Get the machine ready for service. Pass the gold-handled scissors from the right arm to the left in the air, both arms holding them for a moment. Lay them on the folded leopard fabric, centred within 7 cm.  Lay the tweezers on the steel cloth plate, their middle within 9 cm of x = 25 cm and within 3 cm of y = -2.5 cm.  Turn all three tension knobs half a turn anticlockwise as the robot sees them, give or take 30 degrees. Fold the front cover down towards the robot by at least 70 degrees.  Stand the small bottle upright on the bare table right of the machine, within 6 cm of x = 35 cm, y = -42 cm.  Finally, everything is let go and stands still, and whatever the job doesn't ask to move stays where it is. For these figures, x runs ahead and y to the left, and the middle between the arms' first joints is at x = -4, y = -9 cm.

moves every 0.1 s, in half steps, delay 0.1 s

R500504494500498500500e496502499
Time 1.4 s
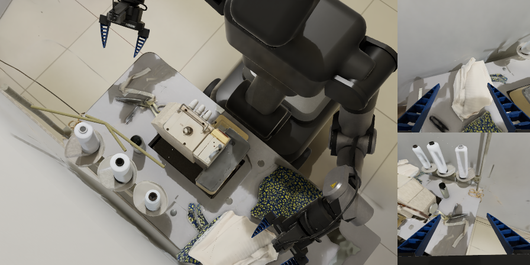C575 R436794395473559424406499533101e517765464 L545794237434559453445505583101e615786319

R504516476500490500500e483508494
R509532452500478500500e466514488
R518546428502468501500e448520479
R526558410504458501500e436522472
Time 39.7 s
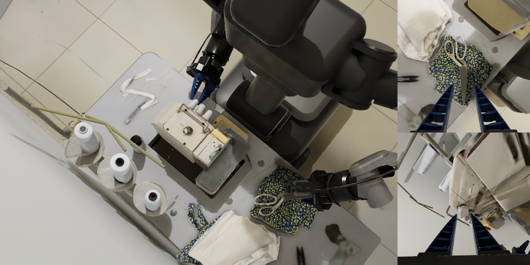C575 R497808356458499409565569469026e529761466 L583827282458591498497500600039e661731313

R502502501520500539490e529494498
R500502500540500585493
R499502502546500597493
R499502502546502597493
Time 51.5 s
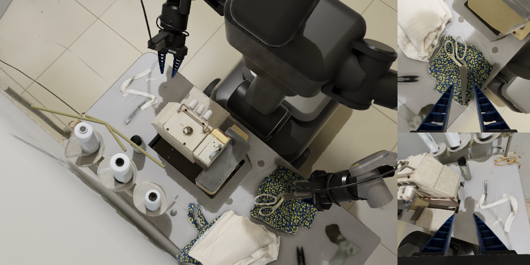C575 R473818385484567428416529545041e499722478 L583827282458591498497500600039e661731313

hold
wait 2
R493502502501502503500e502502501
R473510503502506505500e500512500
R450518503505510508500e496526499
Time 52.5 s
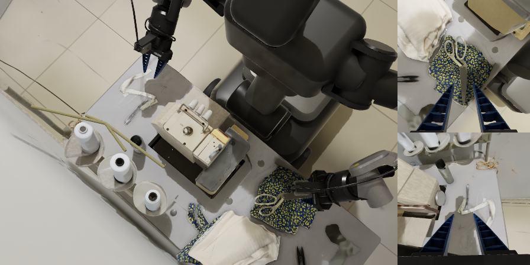C575 R455825387469571437420515558041e497730476 L583827282458591498497500600039e661731313

R408546495516522508500e478580473
R417550487518520504500e471584464
R432552476519516500500e466586454
R448550466519512494500e461582443
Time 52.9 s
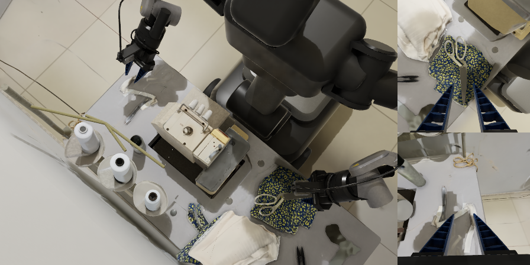C575 R438836388457577454429503570041e492746471 L583827282458591498497500600039e661731313

R467546450519506488500e457578436
R483540441518502485500e454570426
R500530430517496483500e454560422
R511522428518490481500e455550420
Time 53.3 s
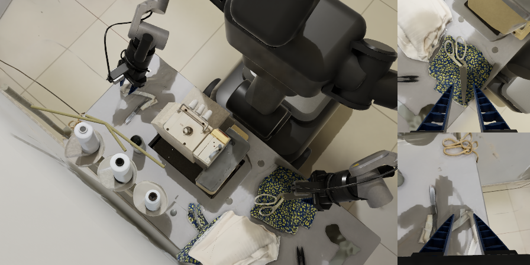C575 R433846381463588469432497573041e484760458 L583827282458591498497500600039e661731313

R518512426516486480500e457540419
R523502430514486484500e461530424
R524494439512486485500e467520433
R525492448509484486500e474514444
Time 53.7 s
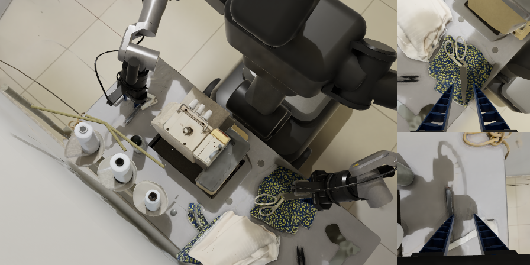C575 R438849368479595478425498566041e476768443 L583827282458591498497500600039e661731313

R516492461507488492500e481508457
R511494476504494495500e490504475
R504496489e495502490
hold
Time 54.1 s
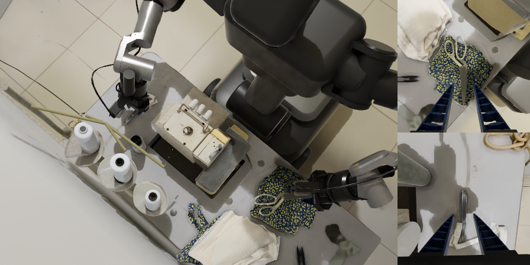C575 R441848362486597481421500561041e473770435 L583827282458591498497500600039e661731313

hold
hold
hold
R500504500503500499483
R500506500503500497483
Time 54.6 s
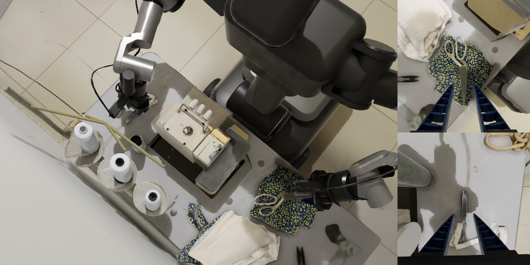C575 R441848362486597482421500561038e473770434 L583827282458591498497500600039e661731313

R498506499504502495490
R498506499506502496500
R498506499506502496500
R499508497506502496500
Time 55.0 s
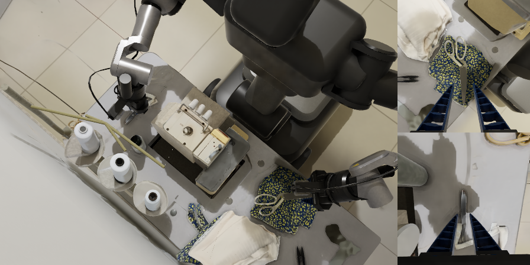C575 R441850362489598486421500562025e471770432 L583827282458591498497500600039e661731313

R496508499506502496500
R499506497506500496500
R498504499
R499504497
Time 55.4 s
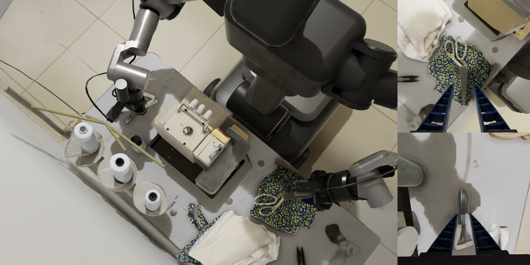C575 R441851362492599490422500562025e470770428 L583827282458591498497500600039e661731313

R501506498
R501506498
R498506499
R498506499
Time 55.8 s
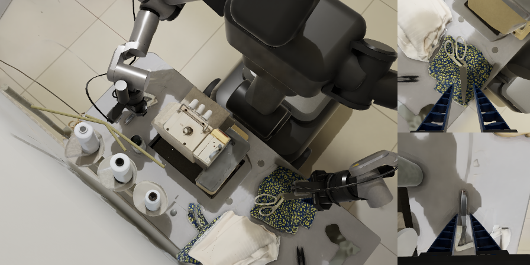C575 R441852362492599490422500562025e470771428 L583827282458591498497500600039e661731313

R498506499
R498506499
R500500500
R500500500
